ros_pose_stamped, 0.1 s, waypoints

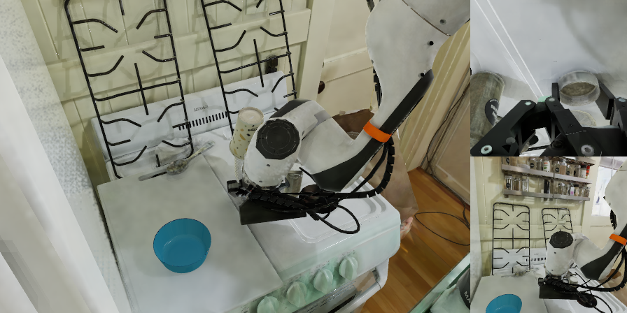R 492 157 14, 40 -22 -89, 47 88 0, 43. Camera 31 548 681, 60 -44 -67, -59 -81 0
pose: {position: {x: 0.4920, y: 0.1573, z: 0.0137}, orientation: {x: 0.237, y: 0.942, z: -0.058, w: 0.229}}
gripper: {position: 0.0425}

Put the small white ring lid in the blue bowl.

pose: {position: {x: 0.4840, y: 0.1643, z: 0.0313}, orientation: {x: 0.233, y: 0.945, z: -0.055, w: 0.223}}
gripper: {position: 0.0022}
